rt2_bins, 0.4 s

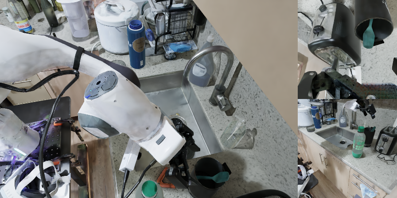R 641 -416 296, 55 -32 -77, 46 88 -3, 88. Camera 472 -564 822, 16 60 -79, 97 -25 0

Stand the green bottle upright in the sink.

0 48 117 133 145 156 190 1
